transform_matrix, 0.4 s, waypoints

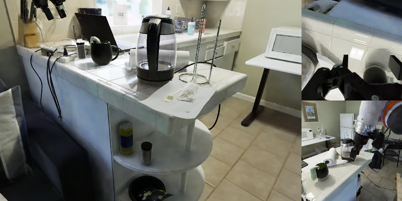R 456 319 234, 29 -12 -95, -6 99 -14, 68. Camera 28 -373 281, 75 50 -43, 57 -82 3
matrix: -0.956 -0.060 0.287 0.456 -0.097 0.988 -0.116 0.319 -0.276 -0.139 -0.951 0.234; gripper: 0.068

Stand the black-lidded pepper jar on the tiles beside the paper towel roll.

matrix: -0.894 -0.103 0.435 0.569 -0.118 0.993 -0.007 0.455 -0.431 -0.058 -0.900 0.203
